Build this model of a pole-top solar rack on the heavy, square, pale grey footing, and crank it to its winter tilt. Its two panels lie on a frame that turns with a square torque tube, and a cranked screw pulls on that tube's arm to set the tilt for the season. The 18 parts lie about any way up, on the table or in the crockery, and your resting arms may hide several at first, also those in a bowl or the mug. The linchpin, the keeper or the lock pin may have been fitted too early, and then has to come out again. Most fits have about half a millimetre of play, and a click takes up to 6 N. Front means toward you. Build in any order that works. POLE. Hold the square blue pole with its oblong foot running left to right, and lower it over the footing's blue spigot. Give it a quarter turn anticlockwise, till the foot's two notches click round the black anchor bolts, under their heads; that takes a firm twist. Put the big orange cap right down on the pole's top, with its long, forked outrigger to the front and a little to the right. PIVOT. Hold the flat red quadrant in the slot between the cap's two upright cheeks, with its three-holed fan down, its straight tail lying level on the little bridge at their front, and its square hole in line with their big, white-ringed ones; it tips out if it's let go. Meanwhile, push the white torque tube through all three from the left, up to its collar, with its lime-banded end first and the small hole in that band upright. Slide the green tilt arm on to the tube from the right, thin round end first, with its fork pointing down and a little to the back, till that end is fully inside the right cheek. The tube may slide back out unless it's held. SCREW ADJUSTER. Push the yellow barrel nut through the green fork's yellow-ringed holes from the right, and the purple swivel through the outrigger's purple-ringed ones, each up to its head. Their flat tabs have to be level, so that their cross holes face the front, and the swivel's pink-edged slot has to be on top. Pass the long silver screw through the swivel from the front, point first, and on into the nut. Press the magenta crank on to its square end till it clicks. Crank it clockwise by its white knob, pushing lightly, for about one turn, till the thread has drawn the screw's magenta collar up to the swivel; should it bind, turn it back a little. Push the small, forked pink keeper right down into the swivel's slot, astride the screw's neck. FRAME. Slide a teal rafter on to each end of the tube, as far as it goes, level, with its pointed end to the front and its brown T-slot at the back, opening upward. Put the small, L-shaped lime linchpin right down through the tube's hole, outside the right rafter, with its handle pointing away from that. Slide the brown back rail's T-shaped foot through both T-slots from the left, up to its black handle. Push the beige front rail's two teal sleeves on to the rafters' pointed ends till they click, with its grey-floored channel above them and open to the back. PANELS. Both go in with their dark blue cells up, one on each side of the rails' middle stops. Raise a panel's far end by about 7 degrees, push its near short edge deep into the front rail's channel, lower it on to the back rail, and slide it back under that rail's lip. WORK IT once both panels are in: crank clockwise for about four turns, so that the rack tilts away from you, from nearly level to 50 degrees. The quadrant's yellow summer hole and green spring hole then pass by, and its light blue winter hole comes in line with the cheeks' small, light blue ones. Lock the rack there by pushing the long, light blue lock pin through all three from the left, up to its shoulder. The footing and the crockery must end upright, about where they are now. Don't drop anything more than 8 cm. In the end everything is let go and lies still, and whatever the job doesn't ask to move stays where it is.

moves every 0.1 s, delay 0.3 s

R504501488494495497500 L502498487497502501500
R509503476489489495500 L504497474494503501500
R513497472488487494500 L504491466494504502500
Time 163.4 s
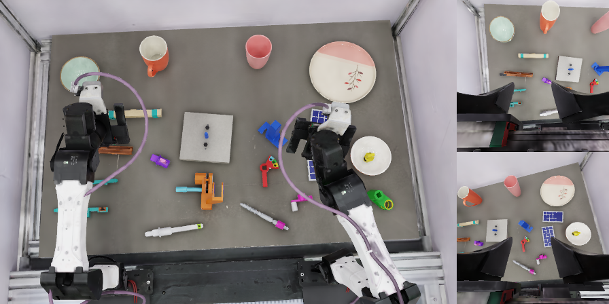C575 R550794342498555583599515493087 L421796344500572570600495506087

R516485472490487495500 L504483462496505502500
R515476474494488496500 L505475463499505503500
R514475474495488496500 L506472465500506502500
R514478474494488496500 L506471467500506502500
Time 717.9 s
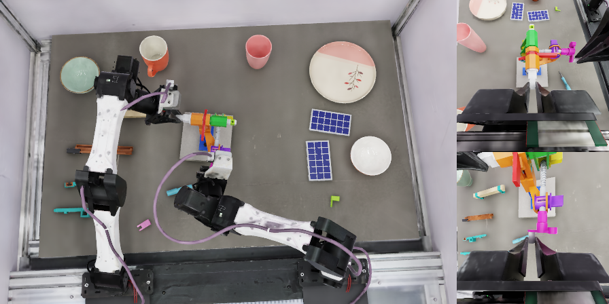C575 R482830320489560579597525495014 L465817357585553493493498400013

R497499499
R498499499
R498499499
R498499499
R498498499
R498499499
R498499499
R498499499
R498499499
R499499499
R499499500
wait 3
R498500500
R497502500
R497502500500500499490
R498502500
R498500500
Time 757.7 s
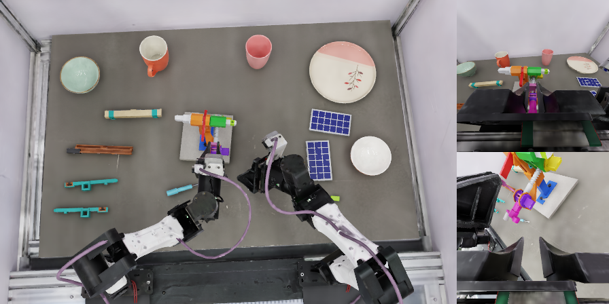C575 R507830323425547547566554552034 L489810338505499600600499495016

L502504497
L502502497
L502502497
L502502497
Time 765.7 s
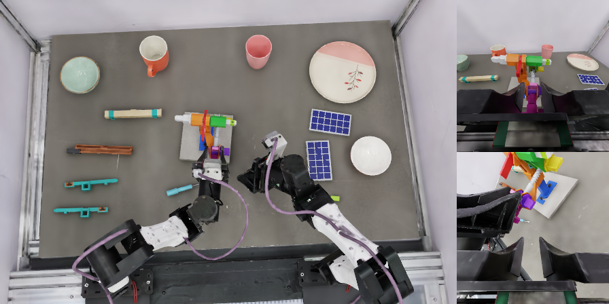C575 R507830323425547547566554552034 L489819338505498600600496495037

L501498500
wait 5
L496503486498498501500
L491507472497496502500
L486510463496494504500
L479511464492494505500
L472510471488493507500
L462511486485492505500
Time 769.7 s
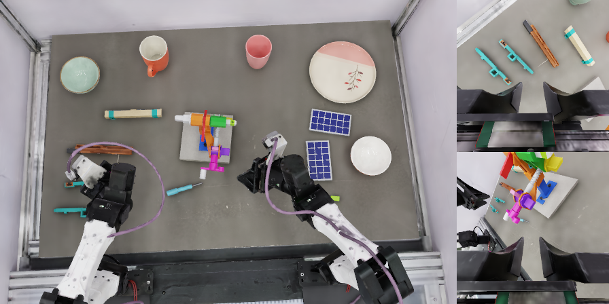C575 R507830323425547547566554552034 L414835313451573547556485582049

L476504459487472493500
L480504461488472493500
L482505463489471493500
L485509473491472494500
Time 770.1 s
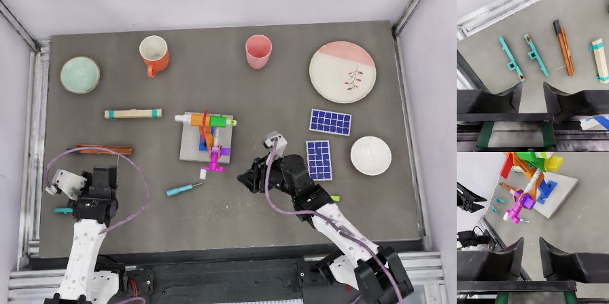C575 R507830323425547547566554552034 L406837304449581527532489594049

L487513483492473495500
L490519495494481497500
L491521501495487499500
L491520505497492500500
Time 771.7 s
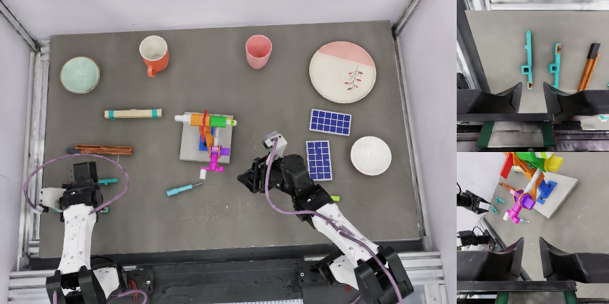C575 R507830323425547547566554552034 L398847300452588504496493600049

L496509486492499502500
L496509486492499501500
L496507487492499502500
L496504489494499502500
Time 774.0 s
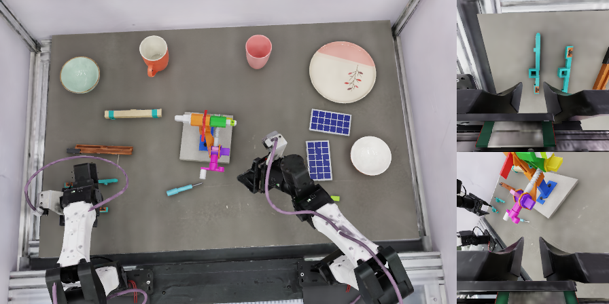C575 R507830323425547547566554552034 L396850297451587497494500600049

L495515501500503499500
L495514501500503499500
L496512501500503499500
L498511501
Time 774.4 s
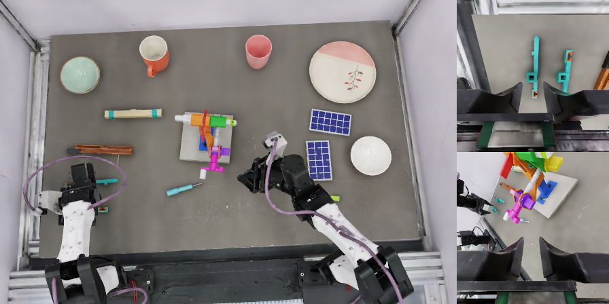C575 R507830323425547547566554552034 L394853297450587497493499600049

L499512499
L499512497499502498500
L499510497
L500508499
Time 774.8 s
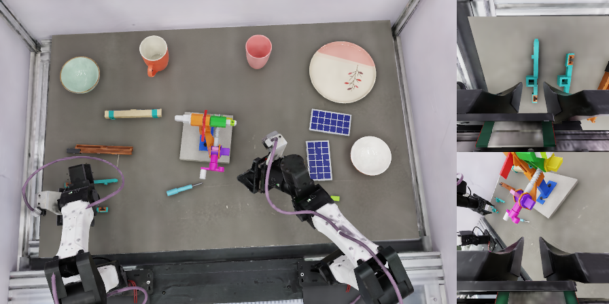C575 R507830323425547547566554552034 L393855297450587497494500600049

L502506500
L503505500
L503505499
L503506499
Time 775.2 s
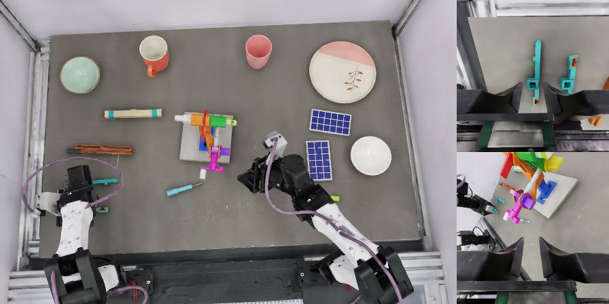C575 R507830323425547547566554552034 L392857297450586497494500600049

L503505499
L502503500
hold
hold
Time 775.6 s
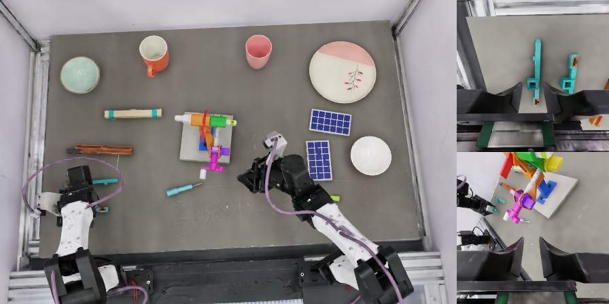C575 R507830323425547547566554552034 L392858296450587497495501600049

hold
hold
L500500500500499501460
L500500499500499501460
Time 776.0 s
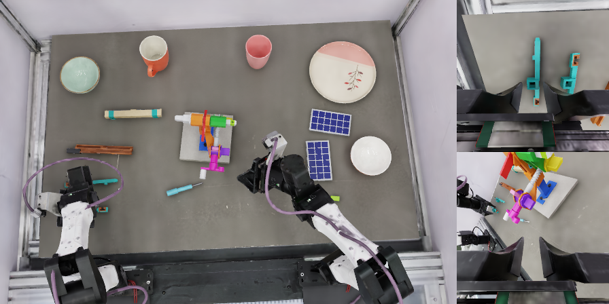C575 R507830323425547547566554552034 L393858297451587498496500600049

L500500500500499501463
L500500500500500501474
L500500499500500501473
L500500499500500500473
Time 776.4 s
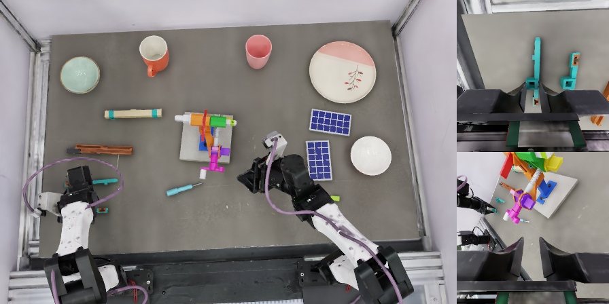C575 R507830323425547547566554552034 L393858297452587498496500600027

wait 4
R500500499504496496500 L504487494497501498490
R500500498508492491500 L509474488493503496490
R500500498508491490500 L510471489493504495490
R499494500511490490500 L514466507499509493490
R496488502513489490500 L518468522504515491490
R495485503514488490500 L523473529505519490490
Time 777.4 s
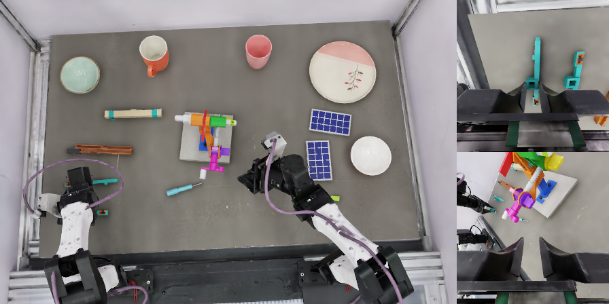C575 R508832322426549546567550555034 L394855293453588493496505600028

R495484503515487489500 L525476531506522489490
R496484503515487489500 L527479529505522489490
R497486502514487489500 L527480526504522489490
R497486502514488489500 L528479525504522489490
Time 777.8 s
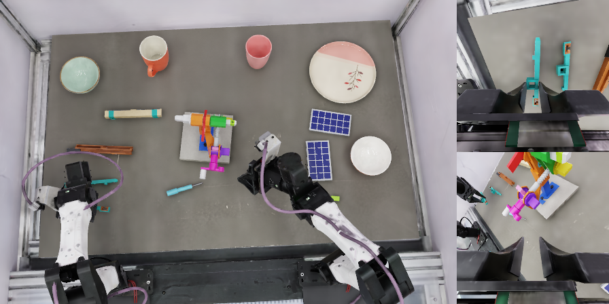C575 R507829323425549544564540565034 L397850298458591501506502600028

R497487501514488489500 L528479525505523489490
R497486501514487489500 L529479523504523489490
R497486501514487489500 L530479522504523490490
R497485501515487489500 L530478522505523490490
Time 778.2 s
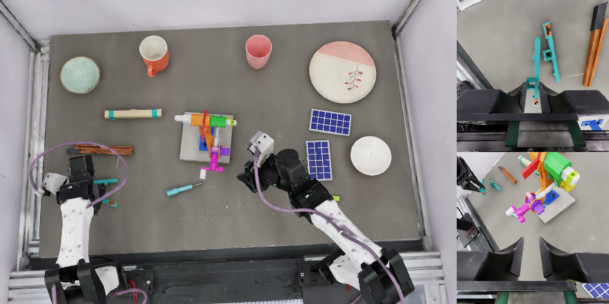C575 R506824324424550541559525577034 L405846305468594512527497596028

R497485500515487489500 L530478521505523490490
R497486499514487488500 L530478519505523490490
R498485500514487489500 L531477519505524490490
R498484500514487489500 L532477519505524491490
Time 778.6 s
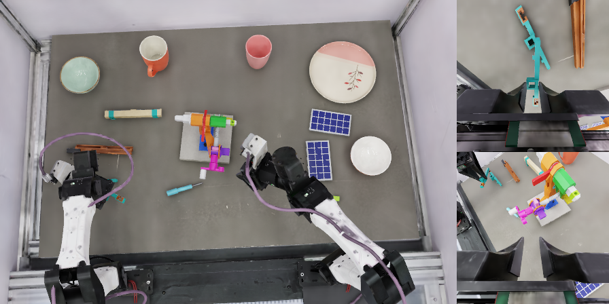C575 R505820324423551539550510586034 L412842309478596520544491589028

R498485500514487489500 L532476518506524491490
R498486499514487489500 L532476517506524491490
R497485498514487489500 L531475516507524491490
R498486498514487489500 L532474516507524491490
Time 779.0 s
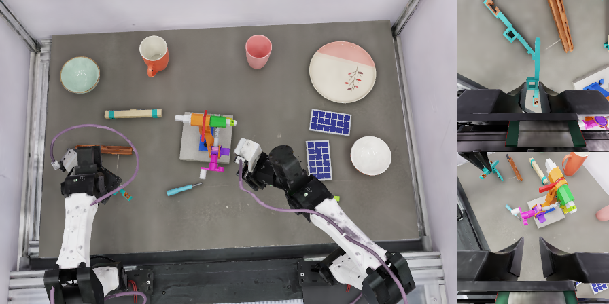C575 R504816324423552537542497591034 L418839313488596525558486580028

R498485498514487489500 L532473515507524491490
R498485499514487490500 L533473514508524491490
R498485498513487490500 L533472513508524490490
R498485498513486490500 L533472512508524490490
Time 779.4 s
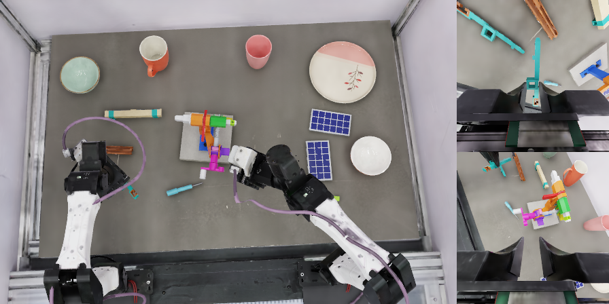C575 R503811323423553535530482594034 L425835316499595530571480567028

R498485497513486490500 L534471511509524490490
R498485497513486490500 L534470511509524491490
R497486495513486490500 L534470509509524491490
R497486495513486490500 L534468509510524491490
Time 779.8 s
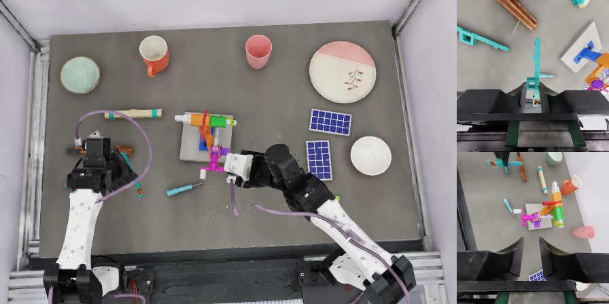C575 R503805323423554533516467593034 L433830318512593534582471550028

R497486495513486490500 L534469508510524490490
R498486495513486490500 L534469506510525490490
R499486495513486490500 L534468505511525490490
R499486495513486490500 L534468505511525490490
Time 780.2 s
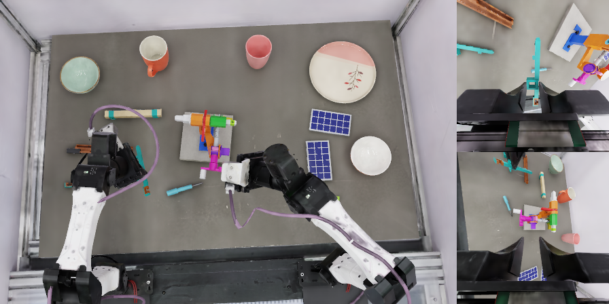C575 R502800322422555530502455589034 L440825320523590536588464532028

R499486494513486490500 L534467503511525490490
R498486494513486490500 L534466503512524489490
R498486493513486490500 L534466502512524489490
R499486493513486491500 L534465500512524489490
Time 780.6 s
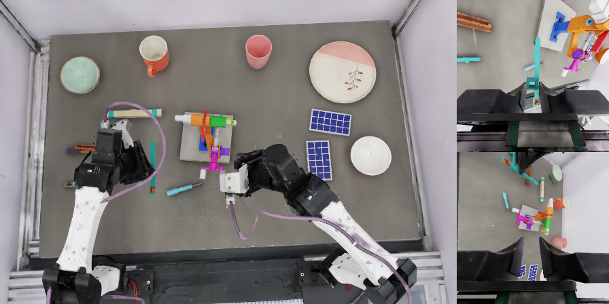C575 R502795321422557528489444582034 L447820320535586536590458512028

R499486493513486491500 L534464500513525489490
R500486492513486491500 L534463499513525489490
R499485491513486491500 L533464498513525489490
R499486491513486491500 L533464496513524489490
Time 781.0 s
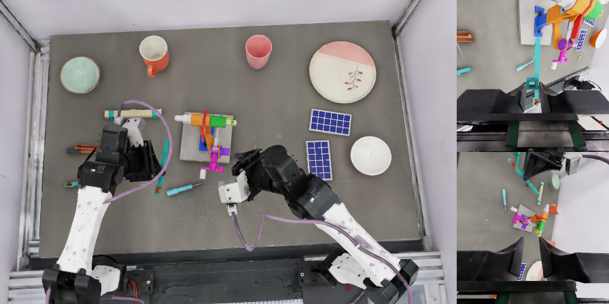C575 R501790320423558526476435572034 L454814320546581535588453493028

R500487491513486491500 L532464495513524488490
R500488491513486491500 L532463494513524488490
R500488490513486491500 L532462494513525488490
R500487489513485491500 L532461493514525487490
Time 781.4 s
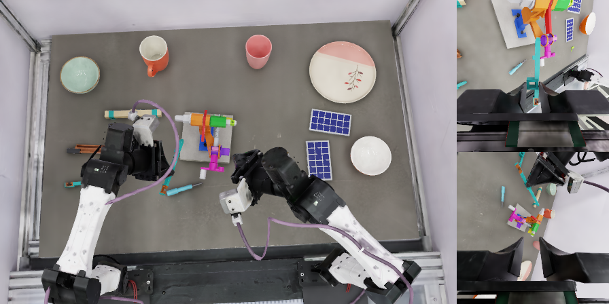C575 R501784317423559524464428560034 L461809319557576532582450473028

R500486489513485491500 L531462491514525487490
R500487489513485491500 L530462489514524487490
R500488489513486491500 L530460488514524487490
R499488489513486492500 L530460488514524486490
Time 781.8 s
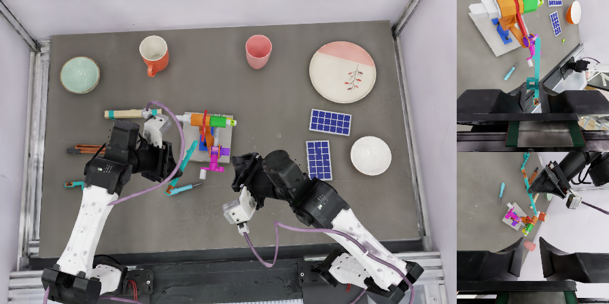C575 R501779315423560522453424545034 L467803317566570527573448455028

R499486491513487493500 L529460487514524486490
R494490495511490495500 L527463486513523486490
R490495498509493496500 L524464487512521487490
R487500499506495497500 L521466488511519488490
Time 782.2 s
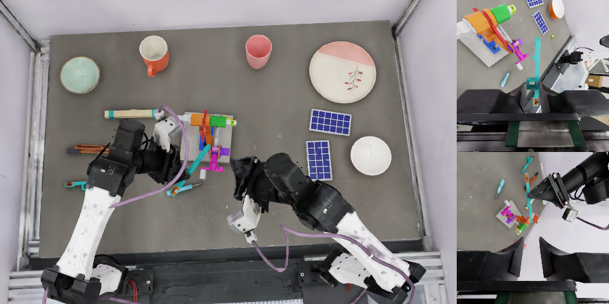C575 R501774312423561520445421528034 L473797315575563522560449439028

R489501501505496498500 L517470490509515489490
R491501502503498499500 L516473491508513490490
R491502502 L514475491507512491490
R490505501501499499500 L514474492507511491490
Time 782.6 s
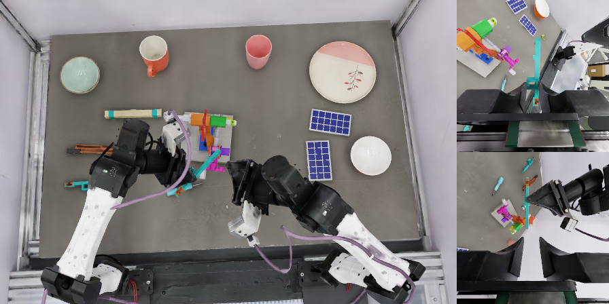C575 R498773311424562519442421520034 L477793313581557516549451428028

R490508501 L514472493508511491490
R490512501499499498500 L514472493507511491490
R492512502 L513474493507510492490
R493511501 L512477494506509492490
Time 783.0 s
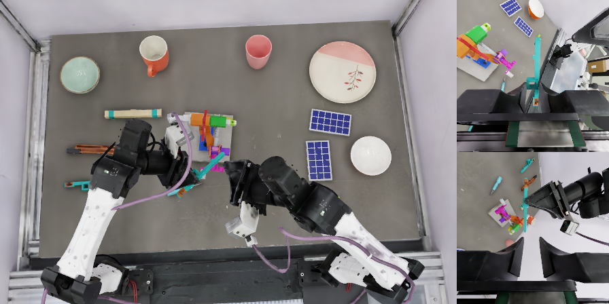C575 R497773311423561519442421518034 L479792312582555514545452425027

R494510501 L510479494505508493490
R495508500 L509480495504507493490
R495508500 L509480495504507493490
R495508500 L509480495504507493490
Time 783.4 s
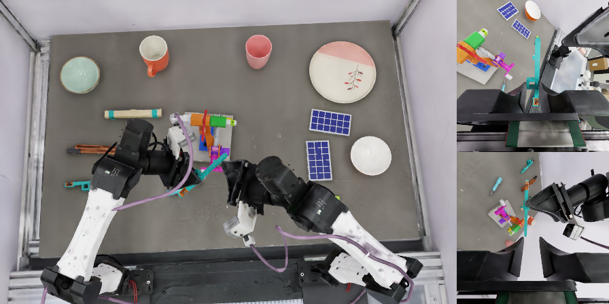C575 R496774311423561519442421518034 L480790312583554513543453423027

R496508500 L508482495504506493490
R498506501 L505487496502505495490
R499502501 L503493497501503497490
L501496499
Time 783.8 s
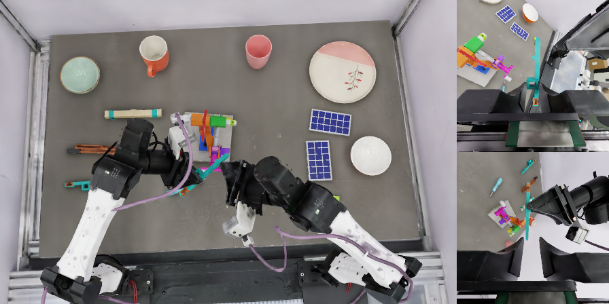C575 R495775311423562518441421518034 L481788311585552512539454420028

hold
hold
hold
L499502501
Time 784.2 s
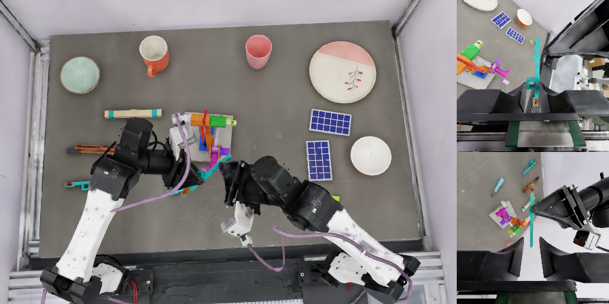C575 R495776311424563518440422518034 L483785310587548509534454418027

L499502501
L499502501
L499502501
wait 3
R497501501500501500500
R494502502500503500500
R490505501
R489506501
R492505502
R494508503
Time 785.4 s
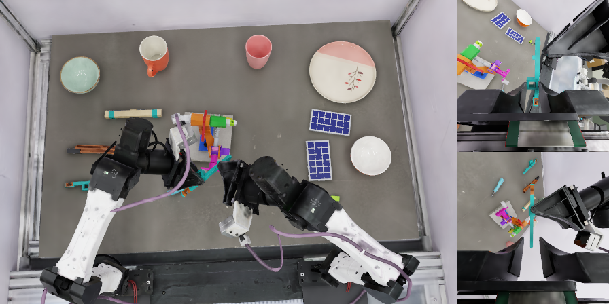C575 R494777311424563519440422519034 L483785310587548509534454418027

R494510503
R493511502
R493511502
R494511502500500499500
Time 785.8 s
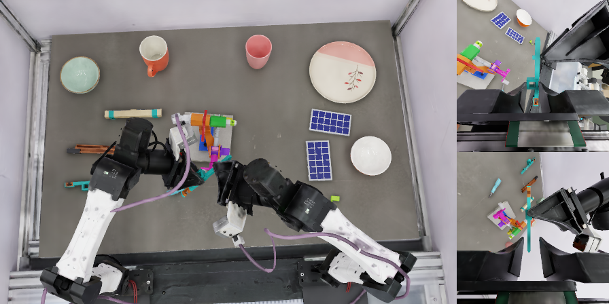C575 R491777312424562520441422520034 L483785310587548509534454418027

R494512502
R496510501
R497508500
R498506500
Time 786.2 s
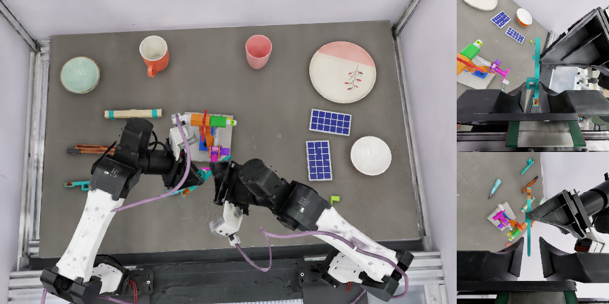C575 R489779312424562520441422520034 L483785310587548509534454418027

R499505500
R500506500
R500506500
R500505500
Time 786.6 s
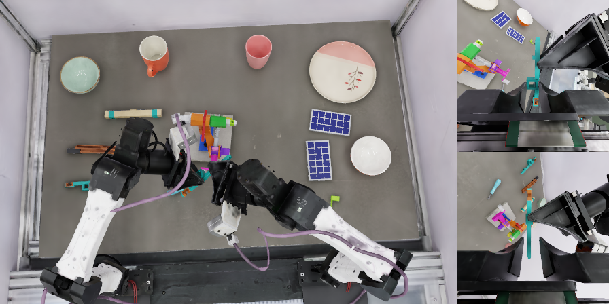C575 R488780312424562520441422520034 L482785310587549509535454418027

R500502500
hold
hold
R500500499500499499466
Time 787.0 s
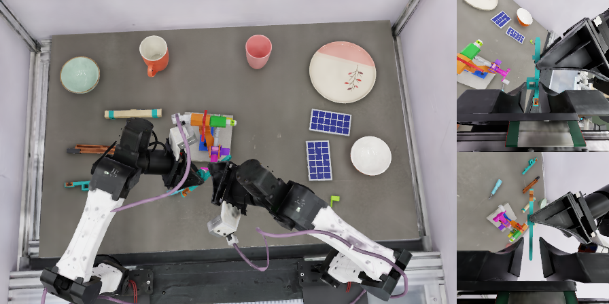C575 R488781312425563520440422520034 L482785310587549509535454418027

R500500499500499499466
R500500499500499499478
R499499499500499500493
R500499500500499500493
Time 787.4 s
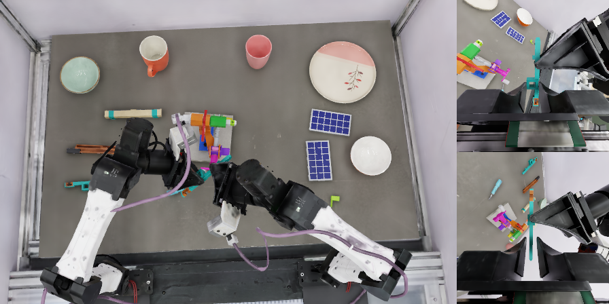C575 R488782312425563520440422520015 L482785310587549509535454418028

R500499500500499500493
hold
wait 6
R500498499
R499498498
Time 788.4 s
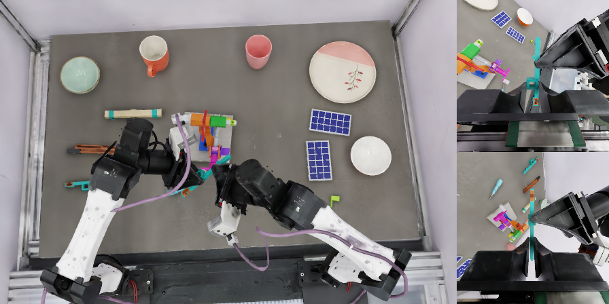C575 R488782312425563520440423520007 L482785310587549510535454418028

R499498498
hold
hold
hold
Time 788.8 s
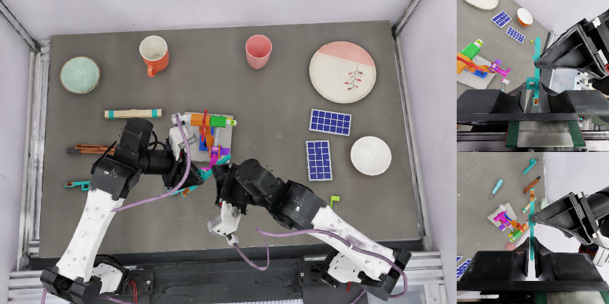C575 R488782312425564520439423520007 L482785310587549509535454419028

L501499500500500500520
L501499500500500500520
L500499500500500500519
hold
R502499502
R502499502
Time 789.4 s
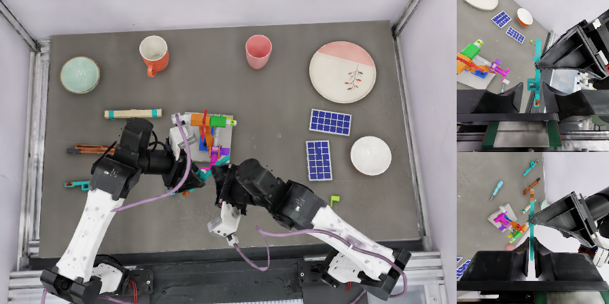C575 R488782312425563518440423520007 L482785310587549510535454419045

R502499502
R502499502
R502500502
R502500502
R501500502
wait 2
